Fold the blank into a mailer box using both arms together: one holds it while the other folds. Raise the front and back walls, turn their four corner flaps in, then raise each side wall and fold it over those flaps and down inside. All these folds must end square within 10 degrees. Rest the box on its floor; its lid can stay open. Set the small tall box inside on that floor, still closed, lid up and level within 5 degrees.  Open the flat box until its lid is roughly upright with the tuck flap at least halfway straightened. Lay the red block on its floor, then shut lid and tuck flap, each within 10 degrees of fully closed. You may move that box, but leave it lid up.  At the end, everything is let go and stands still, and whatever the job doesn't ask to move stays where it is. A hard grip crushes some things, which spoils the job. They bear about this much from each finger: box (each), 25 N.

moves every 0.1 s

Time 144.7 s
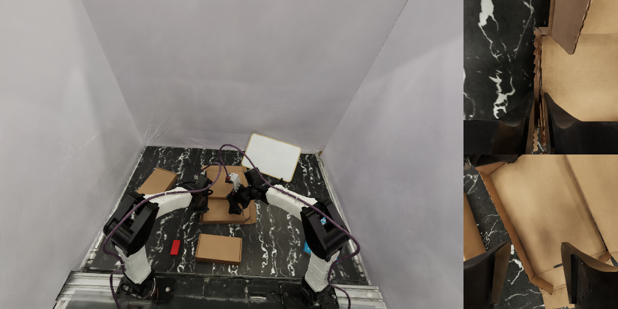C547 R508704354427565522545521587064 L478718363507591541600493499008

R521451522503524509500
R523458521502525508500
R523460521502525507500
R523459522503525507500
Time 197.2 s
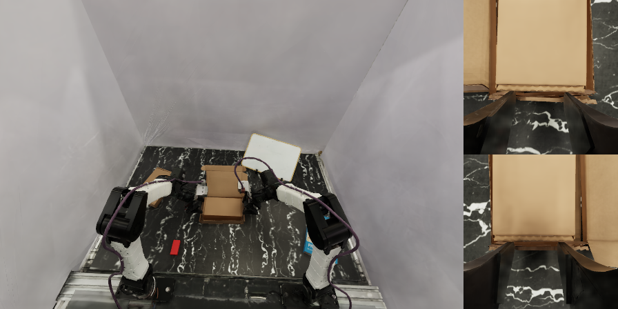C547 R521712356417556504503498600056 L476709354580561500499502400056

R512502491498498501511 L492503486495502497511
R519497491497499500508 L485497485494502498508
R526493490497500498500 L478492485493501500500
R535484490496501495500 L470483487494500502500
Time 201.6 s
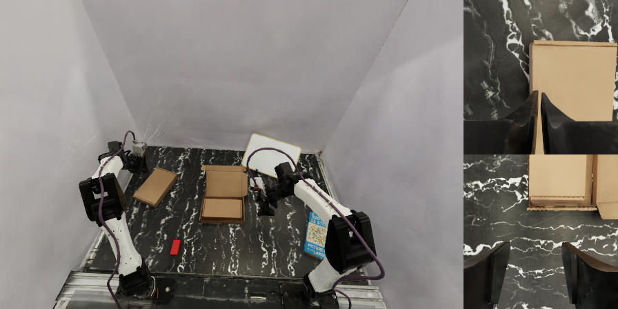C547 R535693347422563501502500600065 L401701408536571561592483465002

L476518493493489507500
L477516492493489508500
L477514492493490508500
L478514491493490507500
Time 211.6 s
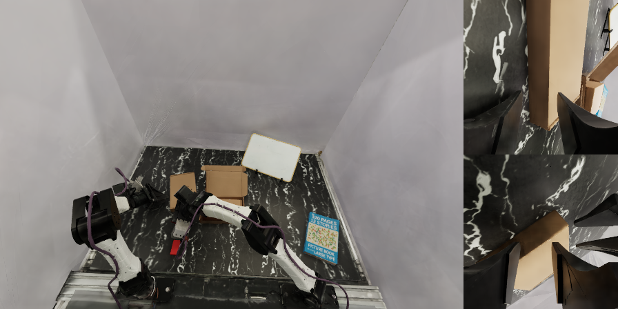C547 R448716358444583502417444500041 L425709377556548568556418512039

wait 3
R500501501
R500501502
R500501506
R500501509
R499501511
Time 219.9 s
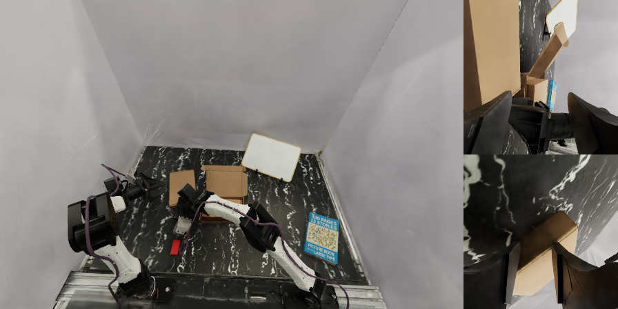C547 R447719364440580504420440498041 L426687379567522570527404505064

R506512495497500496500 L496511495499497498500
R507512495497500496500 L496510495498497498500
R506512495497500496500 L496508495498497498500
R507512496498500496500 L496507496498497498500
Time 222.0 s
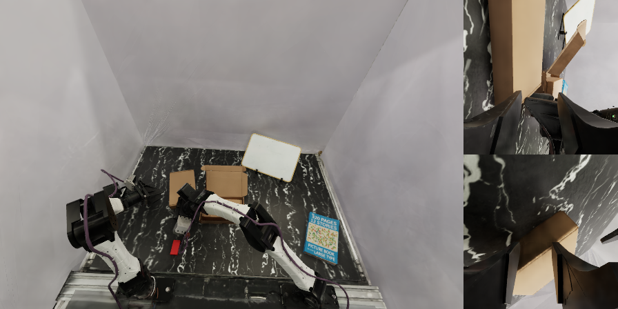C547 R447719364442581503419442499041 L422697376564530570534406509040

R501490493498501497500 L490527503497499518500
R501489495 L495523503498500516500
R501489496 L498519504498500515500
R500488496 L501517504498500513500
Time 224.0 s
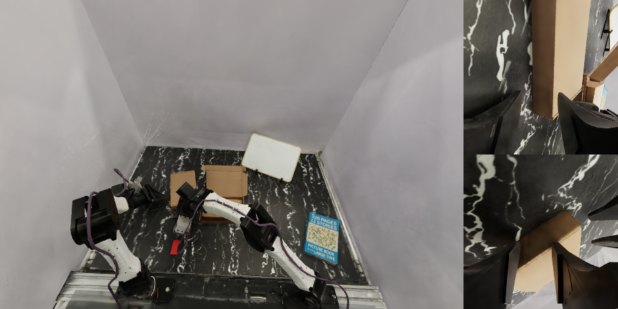C547 R450718363447585502415447503041 L424709376555548569556418512040

R494491500501499503500
R494491500501499503500
R494491500501499503500
R494491500501499503500
R495491500501499503500
R495492500501499503500
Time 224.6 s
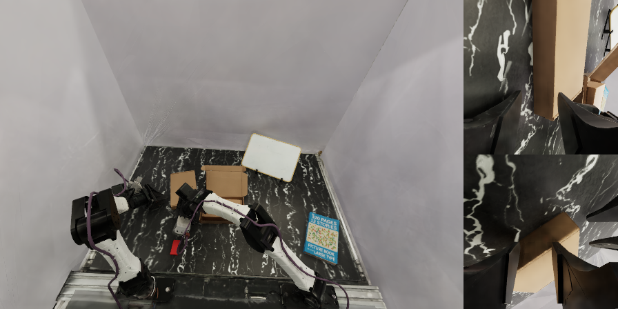C547 R449718361447585502415447502041 L424709376555548569556418512040

R496492503501499503500
R498492506501500503500
R499492507502500503500
R499492507502500502500
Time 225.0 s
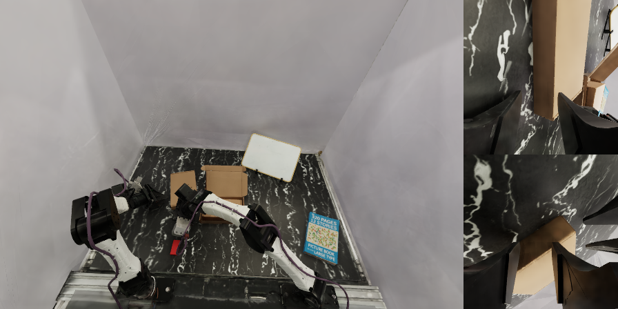C547 R448718361446584501416446502041 L424709376555548569556418512040

R499493505
R500494503
R499495502
R499493502501500501490 L503498501
R498491502501500501490 L506498503
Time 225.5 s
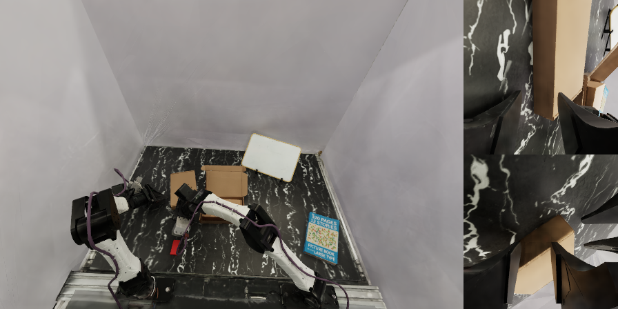C547 R448718361446584501416446502036 L425709376555548568556418512040

R497490501501499501493 L510499502
R497490501 L512499502
R497491501 L510499502
R499495500 L507497503
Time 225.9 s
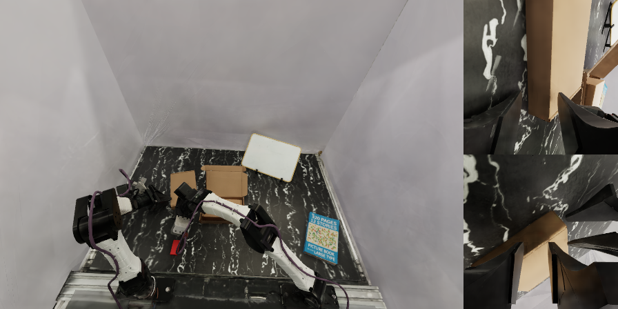C547 R446715362444583503417444500032 L429710375557549566555418513040

R499497499 L504496505503498501500
R501502498 L503495505503498501500
R502506497 L504496505502499501500
R503509497498500497500 L504497504
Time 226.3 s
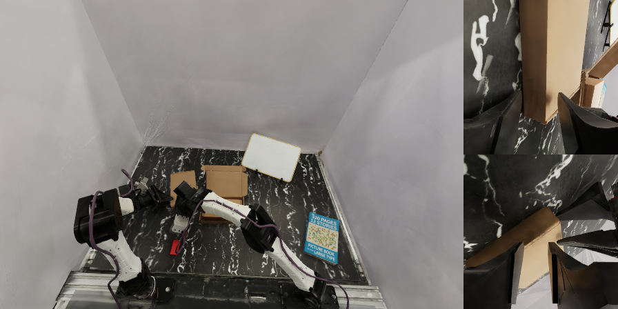C547 R446714362443582503418443500032 L431710375558548566555417512040

R503509497498500497500 L502496504502498502500
R503509497498500497500 L499496504502498502500
R503509497498500497500 L498496504502498502500
R503509497498500497500 L497496504503498501500
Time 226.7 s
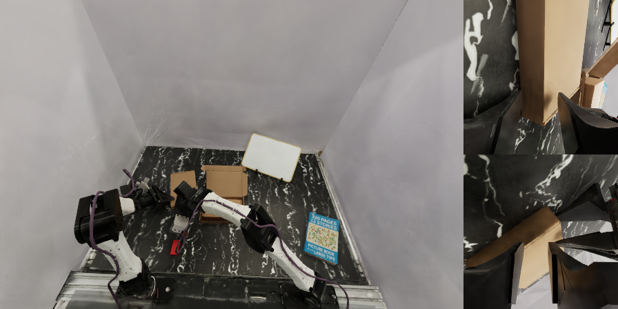C547 R446714362443582503418443500032 L432710375558549566555418512040

R502509497 L497496504502498501500
R502509498 L498497503
R502510498 L498497503
R502511499 L499499502
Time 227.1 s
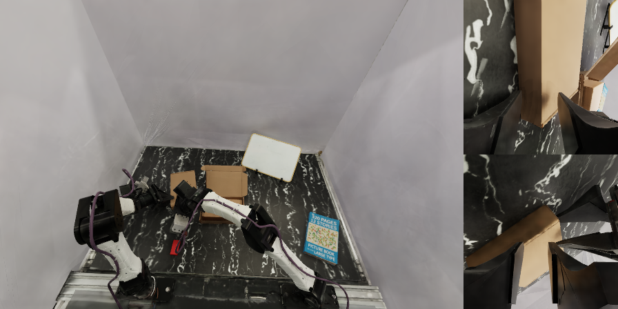C547 R446713362443582503418443500032 L432709376556548567556418511040

R502512499
R501510499
R501507500
R501503500
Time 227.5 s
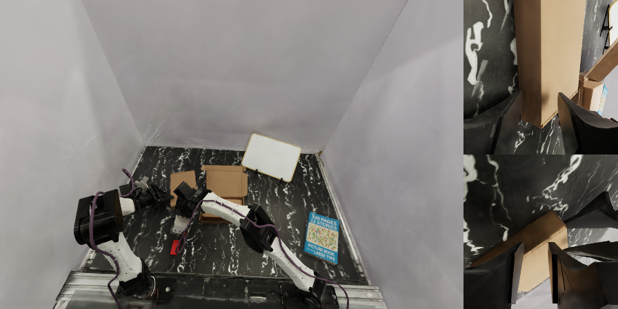C547 R447716362445583502417445501032 L432709376556548568556418511040

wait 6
R500499501
R500500502
R500500504
R499500506501499501500
R500503507
R500505507
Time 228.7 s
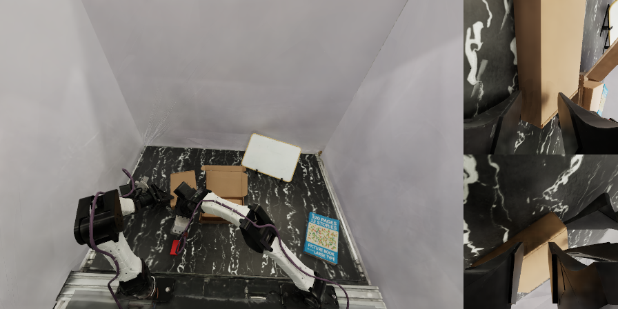C547 R446716361445583501417445500032 L432709376556548568556418511040

R501509508
R503512508
R504515508
R505516507
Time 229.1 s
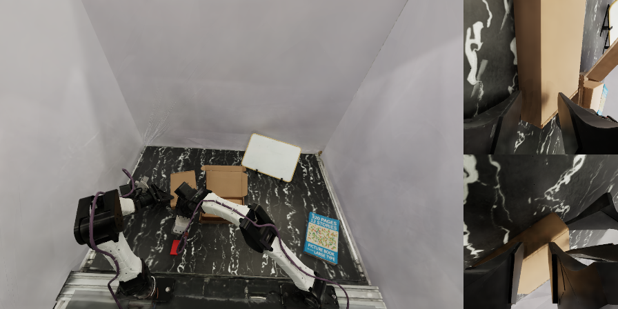C547 R446717362444583501417444500032 L432709376556548568556418511040

R504514507
R504513507
R505515506
R505514506
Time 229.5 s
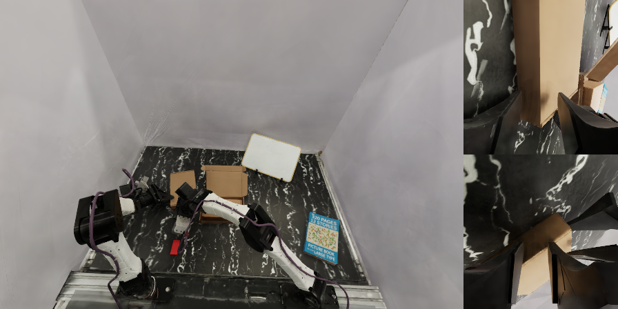C547 R446718363443582502418443499032 L432709376556548568556418511040

R507515505
R508515504499501497500
R508515503499501497500
R509514503499501497500
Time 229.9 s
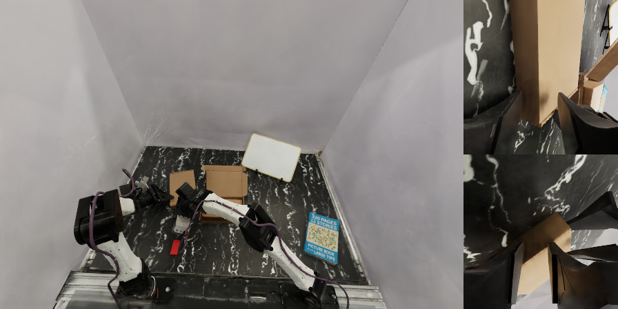C547 R446718363442581502419442498032 L432709376556548568556418511040

R509514503499501497500
R509515503499501497500
R509514502498501496500
R510514501498501496500
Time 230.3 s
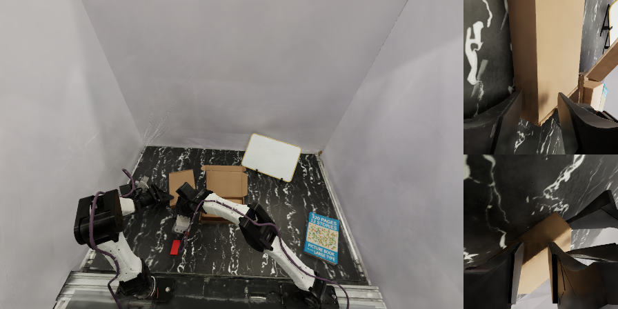C547 R445718364441581502419441498032 L432709376556548568556418511040

R510514501498502495500
R510514500498502495500
R510513500498502495500
R510513500498502495500
R509512501499502496500
R508512501499501496500
R508511500498501496500
R508511500498501496500
R508511500498501496500
R508511500498501496500
R507511500498501496500
R507511500499501496500
R507510500499501496500
R507510500499501496500
R507510500499501496500
R507510500499501496500
R507510500499501496500
R507510499498501496500
R507510500498501496500
R507510500498501496500
R507510500499501496500
R507510500499501497500 L500499502501498500500
R507511500499501496500 L501499504501497500500
R506511501499501496500 L503499504501496501500
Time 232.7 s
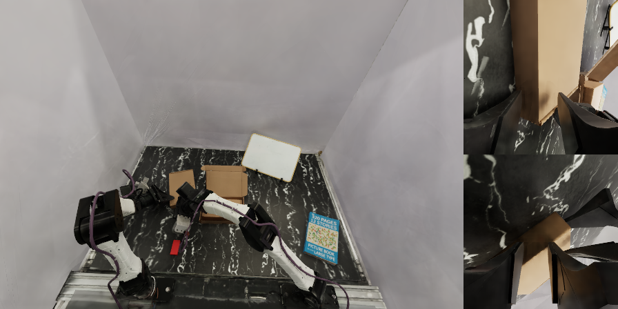C547 R445718364441580502420441497032 L432710376556548568555418513040

R506512501499501497500 L505498506501495501500
R506512501499501497500 L505496506502496501500
R506512501499502497500 L506494505502498500500
R505512500498502497500 L506488504502499498500
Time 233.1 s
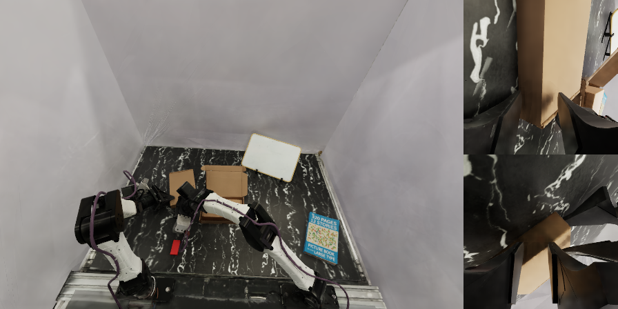C547 R446718364441581502419441497032 L432711376552549570555418516040

R505512500498502497500 L505483503502500497500
R505512500498502497500 L505476502503501496500
R505512500499501497500 L505469502504501495500
R505512499498501497500 L506464502505502494500
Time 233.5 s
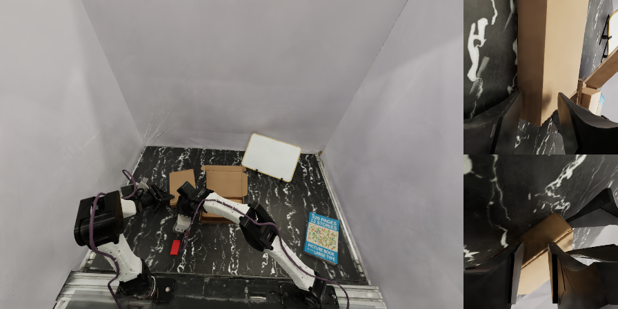C547 R446718365441581502419441497032 L432709377552549570554418518040

R504512499498501497500 L507461502505502492500
R504512498499501497500 L507460503505502491500
R504512498499501497500 L508458504506503491500
R503512497498501497500 L509456505506503491500
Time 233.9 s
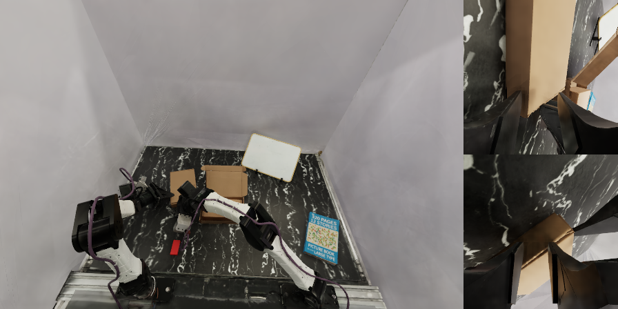C547 R446718365441581502419441498032 L432704377552547571550416519040

R503512497498501497500 L510454506507503490500
R502512496498501497500 L511452507507504490500
R502512495498501497500 L513452507508504490500
R501512494498501497500 L515455507508505491500
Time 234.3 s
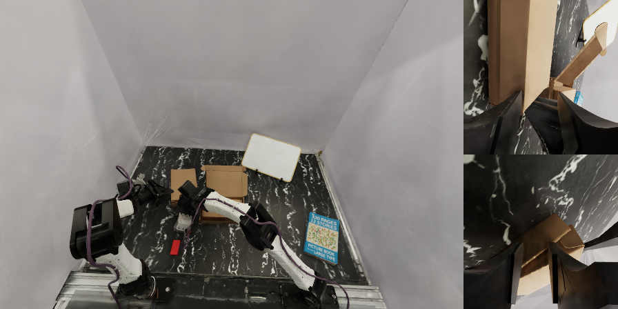C547 R447718366441581503419441498033 L433697377554543573544412519040

R501512494498501497500 L517456507508504491500
R500512493498501497500 L520458507508505492500
R500512493498501497500 L522458507508506492500
R500512492498500497500 L521459505507507493500
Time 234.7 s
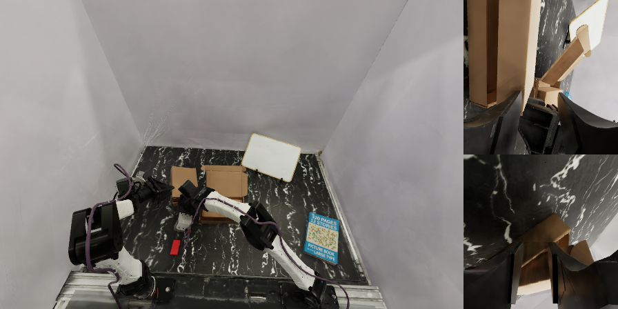C547 R448718367442581503419442499033 L435691378555538574539410518040

R499512491498500498500 L519460503506507493500
R498512491498499498500 L512457501506507494500
R498512490498499498500 L505456499506506496500
R498512490498499498500 L495460498506505497524
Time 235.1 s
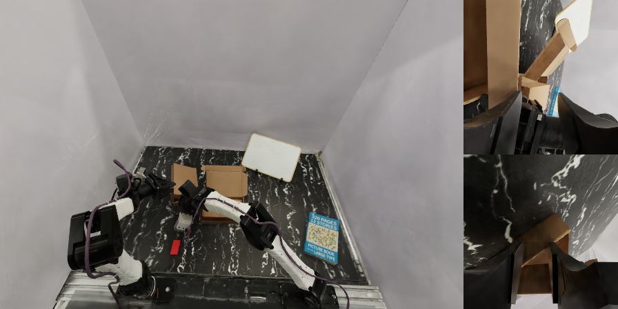C547 R448718367442581504419442499033 L438683378560534572535407514043

R498512490498499498500 L485464499508504498524
R498512490498499498500 L476478500508502497518
R498512490498499498500 L469490500508501497500
R498512490498499498500 L472504500508501497500
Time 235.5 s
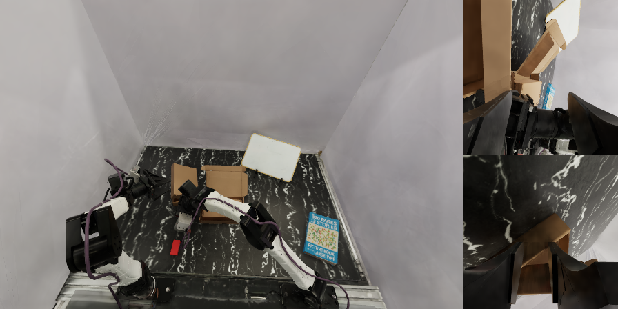C547 R448718367442581504419442499033 L432680377562530572529405514064

R498512490498499498500 L477510502508502498500
R498512490498499498500 L484507502509502500500
R498512490498499498500 L489506501509502501500
R498512490498499498500 L492505500508502501500
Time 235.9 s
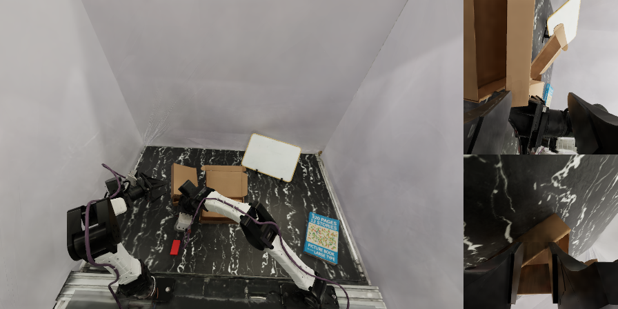C547 R448718367442581504419442499033 L428685378563527572526404513064

R498512490498499498500 L493504500507501501500
R498512490498499498500 L493504500506500501500
R498512490498499498500 L493502500506500501500
R498512490498499498500 L492501501506500500500
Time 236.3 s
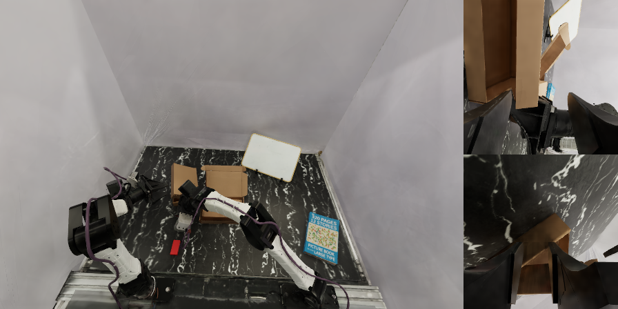C547 R448718367442581504419442499033 L428689378564525572525404511064

R498512490498499498500 L492501501505500500500
R498512490498499498500 L492502500504500500500
R498512490498499498500 L493499500504500500500
R498512490498499498500 L494497500504500500500
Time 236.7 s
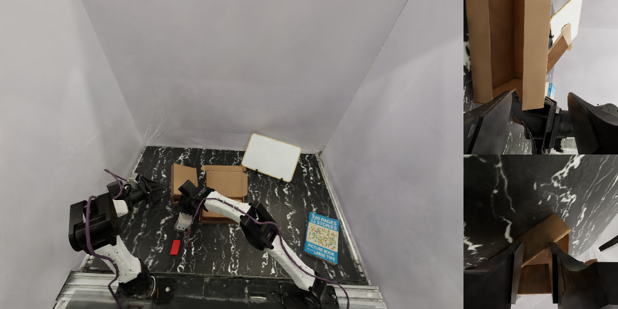C547 R448718367442581504419442499033 L427691378564524572524404510064

R498512490498499498500 L494496499504500500500
R498512490498499498500 L495495499504500500500
R498512490498499498500 L494495500503500501500
R498512490498499498500 L494495500503499501500
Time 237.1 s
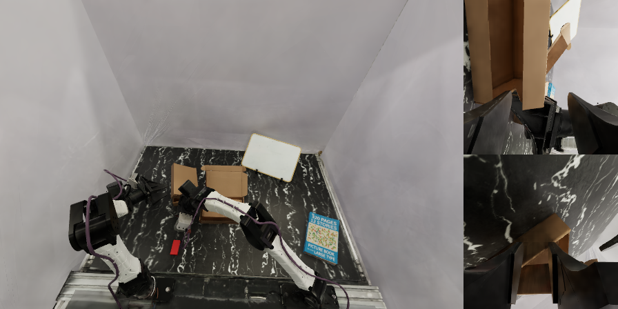C547 R448718367442581504419442499033 L427690377565523573524403510064

R498512490498499498500 L495496500
R498512490498499498500 L497496500
R498512490498499498500 L499497500
R498512490498499498500 L500498500
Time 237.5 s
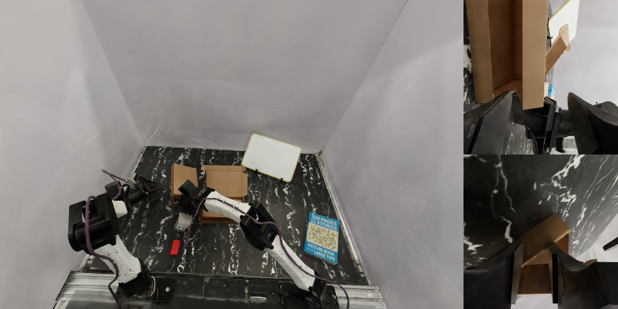C547 R448718367442581504419442499033 L426690378564522573525403508064

R498512490498499498500
R498512490498499498500
R498512490498499498500
R498512490498499498500
R498512491498499498500 L501501502500502500500
R499512492498499498500 L502504504501503500500
R499512493498499498500 L503506508501505500500
R499512495498499498500 L502509512501505500500
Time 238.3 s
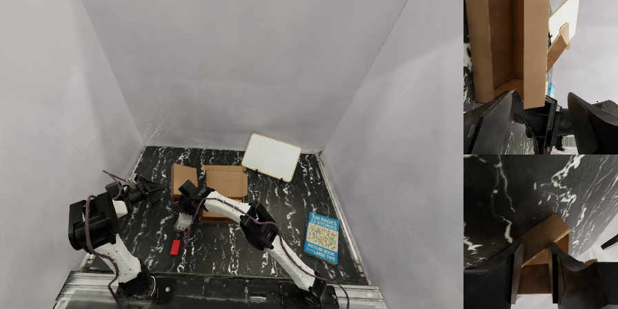C547 R448718367442581504419442499033 L426691378565522572523403508064

R499512496498499498500 L504507514501504501500
R500512496498499498500 L508504513502504502500
R500512496 L516502511503503502500
R500512496 L521503511502503502500
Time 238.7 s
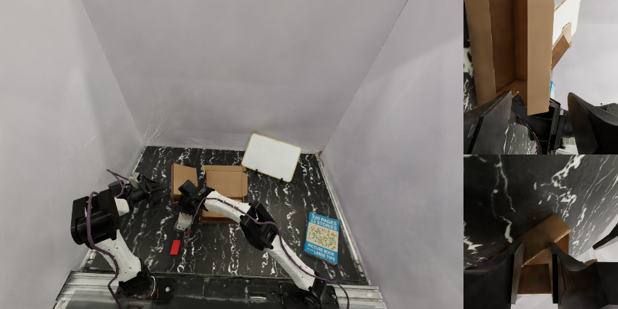C547 R448718367442581503418442499033 L427692379567522571523403507064

R500512496 L521504510
R499512496 L520506508
R499511496 L516501507497498500500
R499512496 L513494507497497500500
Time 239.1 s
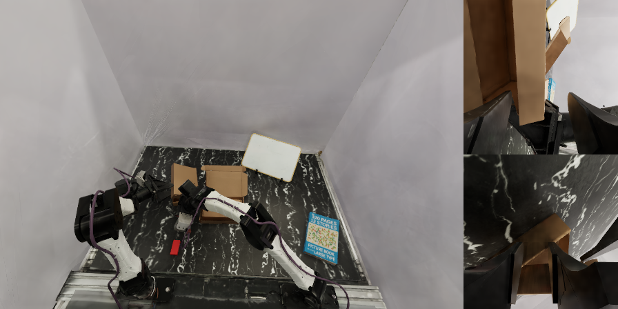C547 R448718367442581503418442499033 L434692380570521568523403505064

R500512496 L512484508498497501500
R500512496 L513475509499497502500
R499512496 L516472509499497502500
R500512496 L518473510498497501500
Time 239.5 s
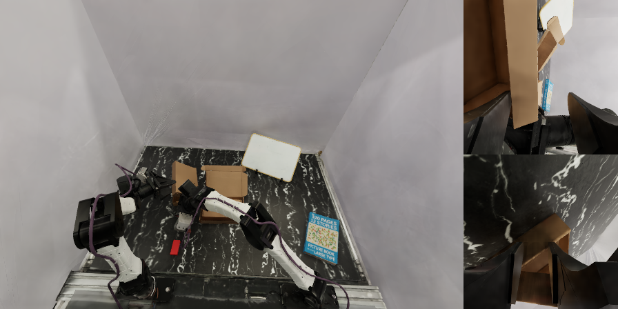C547 R448718367442581503418442499033 L438685381569520569525403504064

R499512496 L521477511498497501481
R500512496 L523479512498497500481
R500512496 L524482513498497501471
R499512496 L523483513499498501483
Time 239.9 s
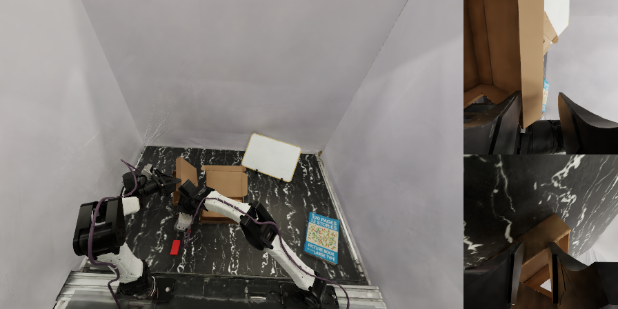C547 R448718367442581503418442499033 L446680381570522568524403506036

R499512496 L517487512499497502488
R500512496 L511489512500497502500
R499511496 L504491511500497503475
R499512496 L500492510500497504475
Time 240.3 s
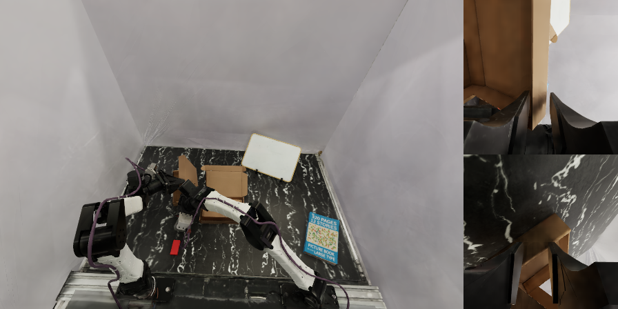C547 R448718367442581503418442499033 L449680382570523568525403507021

R499512496 L497493509500497505484
R500512496 L497501506498497507500
R500512496 L497503506497497510500
R499512496 L498503506496497514500
